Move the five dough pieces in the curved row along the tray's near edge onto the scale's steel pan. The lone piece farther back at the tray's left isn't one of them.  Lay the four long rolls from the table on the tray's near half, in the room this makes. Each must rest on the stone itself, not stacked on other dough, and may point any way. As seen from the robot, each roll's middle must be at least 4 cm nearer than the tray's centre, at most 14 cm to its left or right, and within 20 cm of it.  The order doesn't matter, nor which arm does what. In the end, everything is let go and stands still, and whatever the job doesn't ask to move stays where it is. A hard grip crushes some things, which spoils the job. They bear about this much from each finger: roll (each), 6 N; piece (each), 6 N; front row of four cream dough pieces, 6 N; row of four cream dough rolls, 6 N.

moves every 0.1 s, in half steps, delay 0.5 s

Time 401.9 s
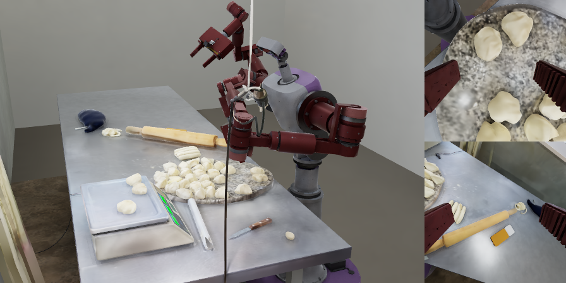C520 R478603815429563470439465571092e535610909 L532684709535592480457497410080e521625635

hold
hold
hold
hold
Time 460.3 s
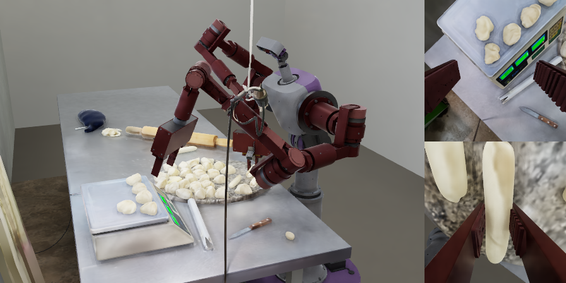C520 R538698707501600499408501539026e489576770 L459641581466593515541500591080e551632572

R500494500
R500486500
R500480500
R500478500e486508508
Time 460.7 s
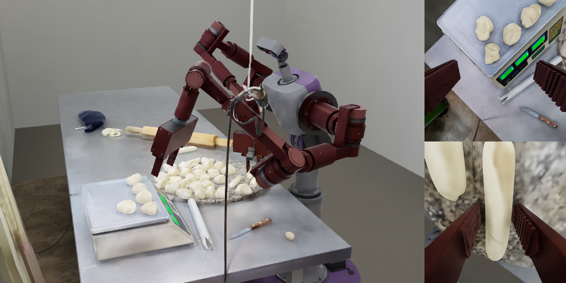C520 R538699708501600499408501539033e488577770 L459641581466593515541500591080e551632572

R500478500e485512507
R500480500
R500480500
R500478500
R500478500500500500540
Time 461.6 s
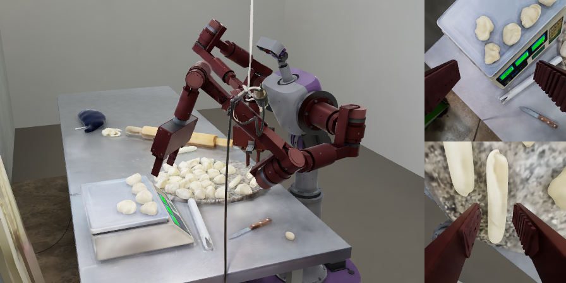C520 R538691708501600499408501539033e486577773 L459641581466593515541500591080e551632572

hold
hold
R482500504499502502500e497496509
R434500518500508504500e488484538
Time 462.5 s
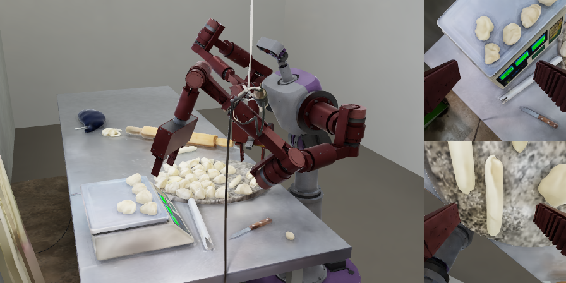C520 R535687709500600499408500540079e484576777 L459641581466593515541500591080e551632572

R348492674498540499500e513484684
R387502673497538497500e526498672
R425508658495534492500e534508656
R454514635493530491500e536516633
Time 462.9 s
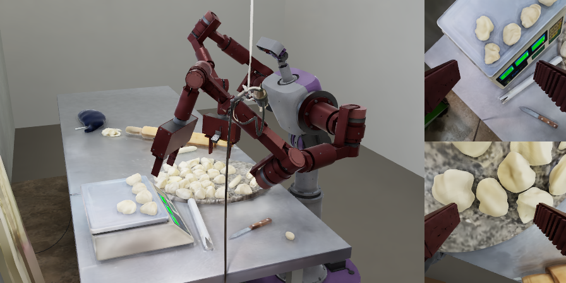C520 R498686726493600502419493558079e480569802 L459641581466593515541500591080e551632572

R477514598492522493500e532518599
R490510556496512494500e520512556
R496504522e506506519
R500500504
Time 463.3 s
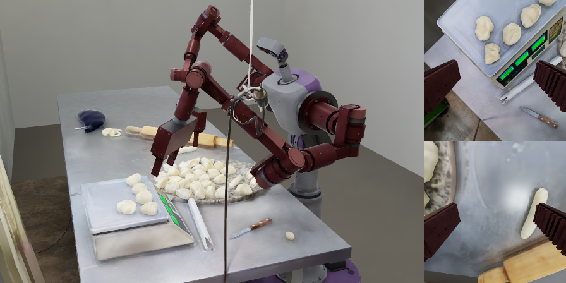C520 R468685763495600503438495578079e483566838 L459641581466593515541500591080e551632572

hold
hold
hold
R500510500500500500461
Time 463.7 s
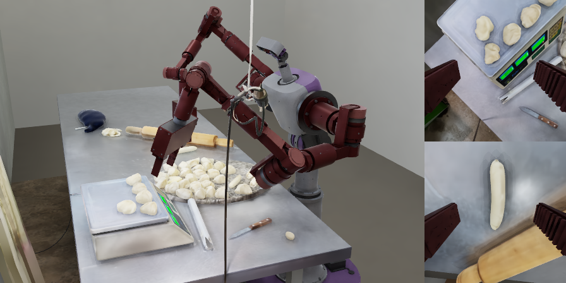C520 R464688781500600499449500586079e489569857 L459641581466593515541500591080e551632572

R501520503500502500461
R501522503500502500483
R501522503
R501524503500502500500
R501524503
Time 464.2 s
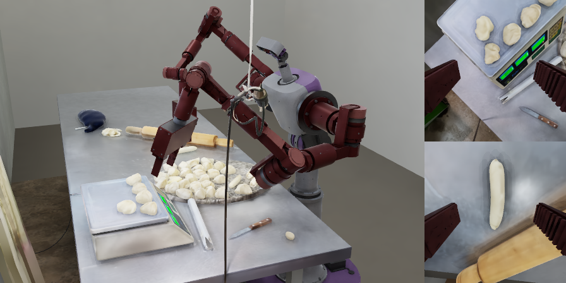C520 R463688780500600499449501586068e488569857 L459641581466593515541500591080e551632572

R501522503
R501522503500502500500
R502522501
R502522501
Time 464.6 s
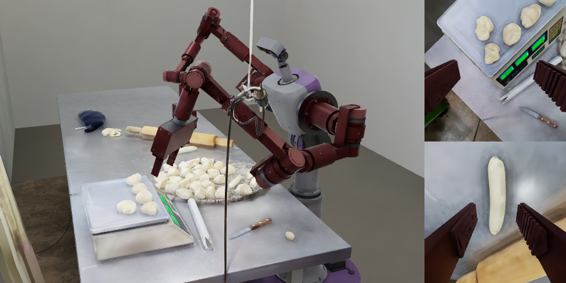C520 R463692781500600499450501587041e487570856 L459641581466593515541500591080e551632572

R500524500
R500524500
R502516501
R500510500
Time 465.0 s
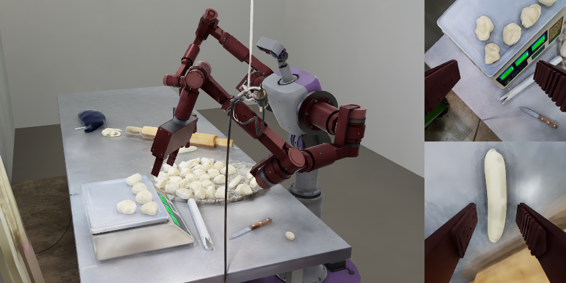C520 R464697781500600499451501587041e485571855 L459641581466593515541500591080e551632572

R500506500500500500478
R500502500500500500478
R500500500500500500493
hold
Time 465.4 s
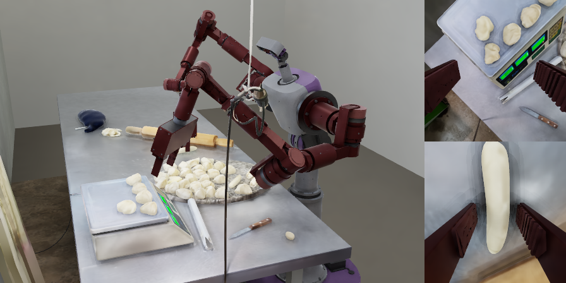C520 R464702781500600499451501587041e483572853 L459641581466593515541500591080e551632572

hold
hold
R500494500
R500488500
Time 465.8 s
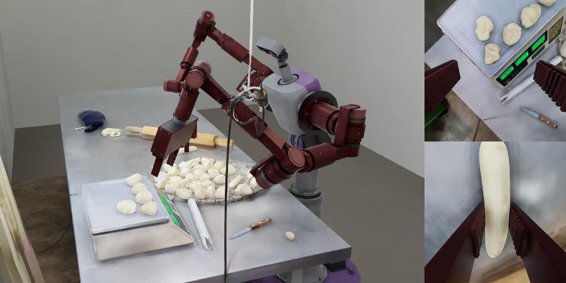C520 R464703781500600499451501587022e482573853 L459641581466593515541500591080e551632572

R499482502
R500476500
R500474500
R500474500
R498474499
R498474499
R500474500
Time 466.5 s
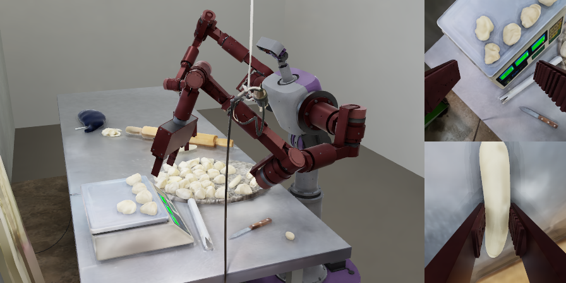C520 R464700782500600499451500587022e484572854 L459641581466593515541500591080e551632572

R500474500e515486501
R500486500e510488497
R498496499
hold
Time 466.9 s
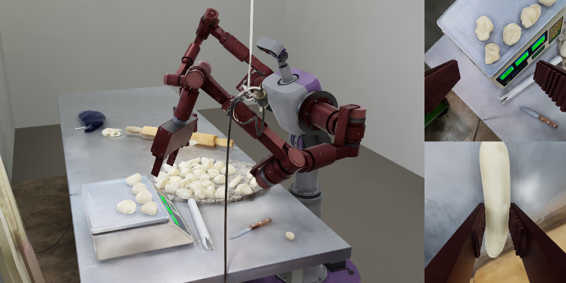C520 R464695782500600500451500587022e486570856 L459641581466593515541500591080e551632572

hold
hold
R502496488501498503500e499494487
R507486452500490504500e491486456
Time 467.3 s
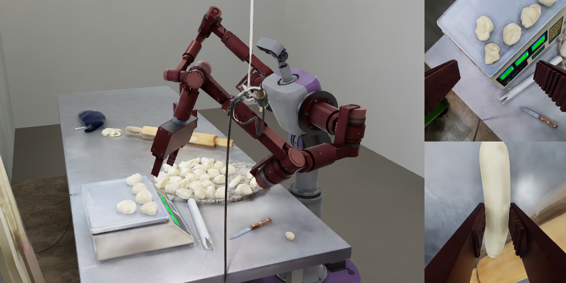C520 R464691782500600499451501587022e489568856 L459641581466593515541500591080e551632572

R521476408502478507500e483476419
R542472368502468507500e482470382
R574478342502462507500e486472354
R612486330500458504500e494480338
R646498336502454501500e506488329
R670508352501454496500e518500332
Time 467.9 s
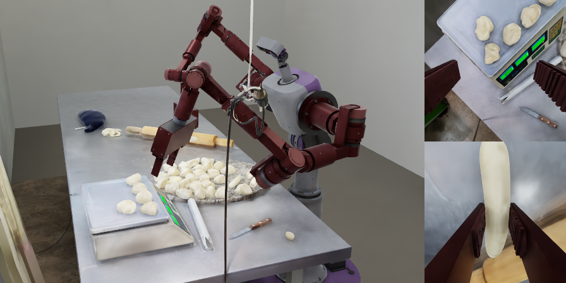C520 R465689774497600500446499584022e488566849 L459641581466593515541500591080e551632572

R680518381502458494500e527510346
R671520414503464492500e532516369
R639518447503472492500e527516403
R586512474502482494500e519510443
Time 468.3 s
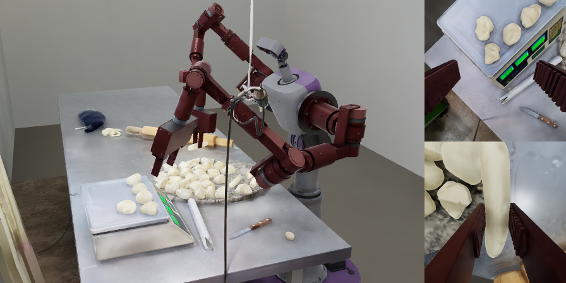C520 R484684740493600498424496565022e486561819 L459641581466593515541500591080e551632572

R533504491501492498500e508504479
R505500498
hold
hold
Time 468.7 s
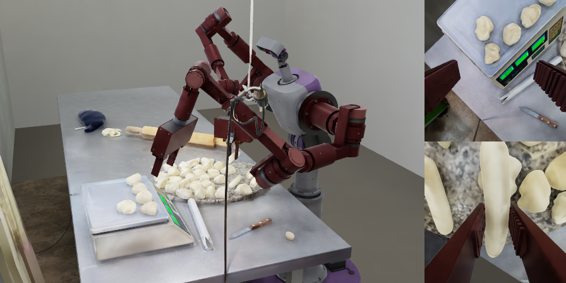C520 R521687717499600499409499541022e490562789 L459641581466593515541500591080e551632572

hold
R502510501
R502518501
R502522501500502500500
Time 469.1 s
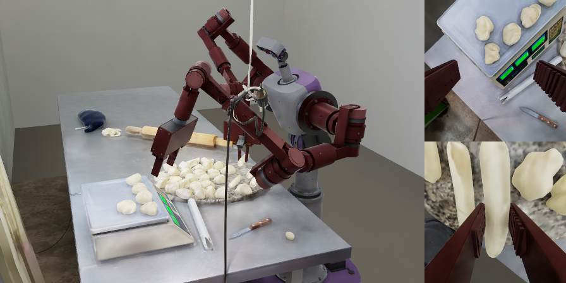C520 R528688715500600500406500535022e492564783 L459641581466593515541500591080e551632572

R502522501
R502520501e485520490
R500520500e480524490
R500522500
R500522500
R502516501
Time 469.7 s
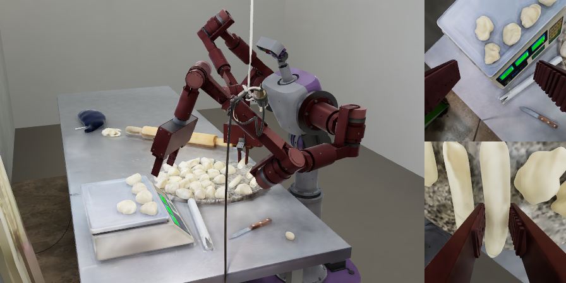C520 R528691714500600499407501537022e492565781 L459641581466593515541500591080e551632572

R502512501
R500506500500502500511e485516499
R500502500500502500511e485514501
hold
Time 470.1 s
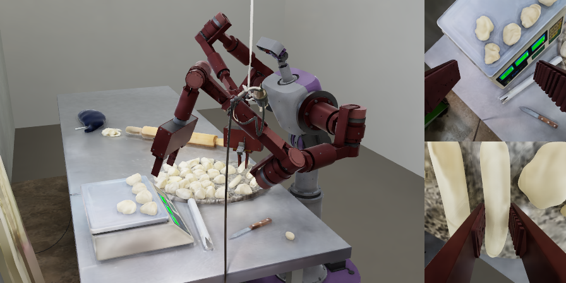C520 R528696714500600499407501537022e489568779 L459641581466593515541500591080e551632572

hold
hold
hold
R500494500
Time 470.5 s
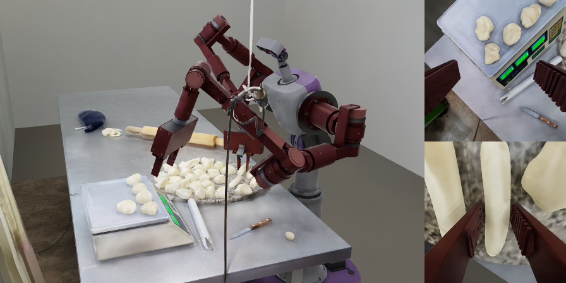C520 R529699715500600499407501537030e488570778 L459641581466593515541500591080e551632572

R500486500
R500480500
R500478500
R498478499e487506512
R500478500e485508512
R500478500
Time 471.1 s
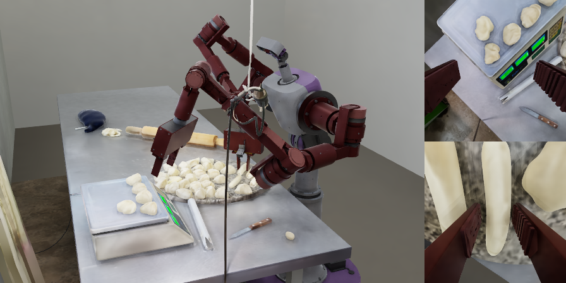C520 R529698715500600499407501538032e487571778 L459641581466593515541500591080e551632572

R500478500
R500478500500500500540
R500478500500500500540
R498488499500500500525
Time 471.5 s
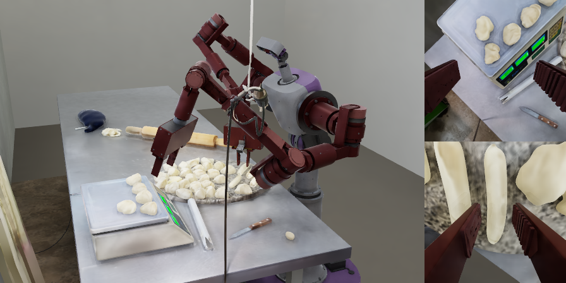C520 R529693715500600499407501537032e487570781 L459641581466593515541500591080e551632572

R501498498500500500507e494506500
hold
hold
hold
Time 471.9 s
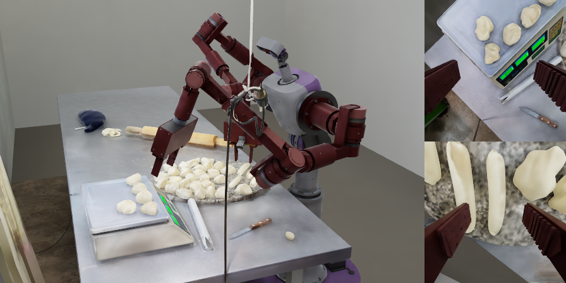C520 R529688715500600499407501537064e486569783 L459641581466593515541500591080e551632572

hold
R470492519501504503500e501486526
R400468568505516508500e510450587
R345436626509528510500e529420658
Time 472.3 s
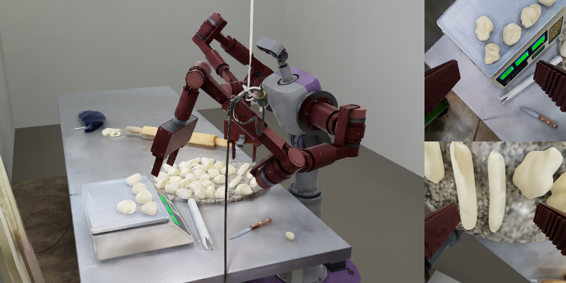C520 R529687715500600500407500537080e486569784 L459641581466593515541500591080e551632572

R340412662504538506500e555414708
R379408666496542499500e576434720
R430424638489534494500e577464690
R468452582489522494500e554488625
R489480530494508498500e522498551
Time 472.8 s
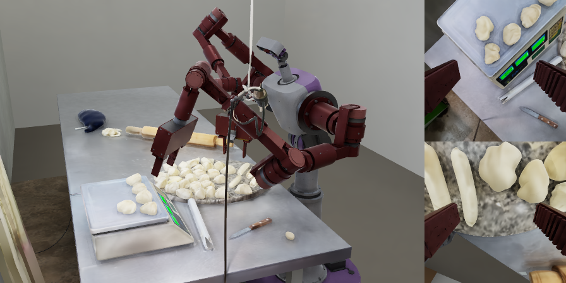C520 R515683725497600502410496544080e488563797 L459641581466593515541500591080e551632572

R498498506
R500500500
hold
hold
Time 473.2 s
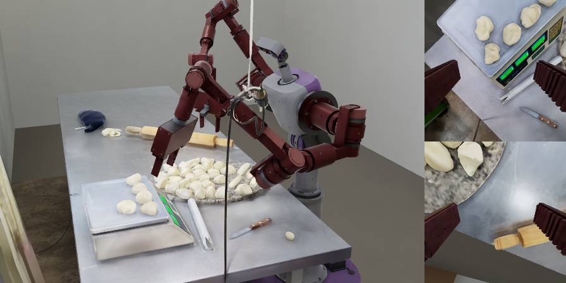C520 R492666756499600501424499565080e500551835 L459641581466593515541500591080e551632572

hold
hold
hold
hold
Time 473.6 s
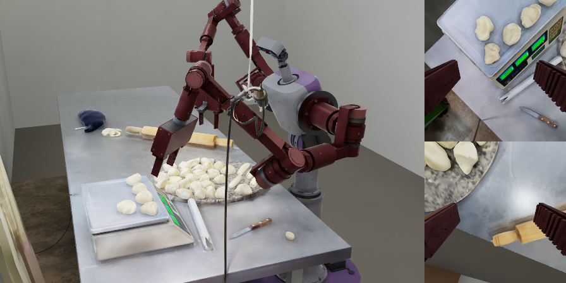C520 R492665758499600499425500567080e503551840 L459641581466593515541500591080e551632572

hold
hold
hold
hold
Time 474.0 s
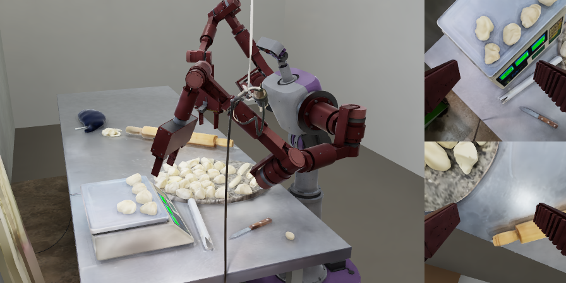C520 R492665758499600499425500567080e503551840 L459641581466593515541500591080e551632572

hold
hold
hold
hold
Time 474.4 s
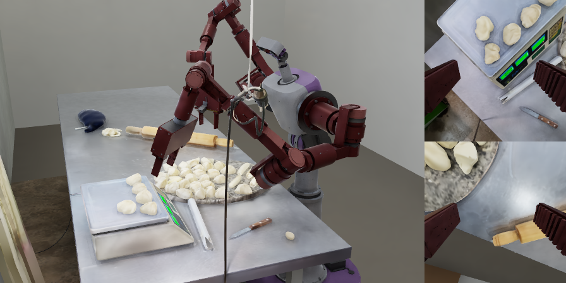C520 R492665758499600499425500567080e503551840 L459641581466593515541500591080e551632572

done
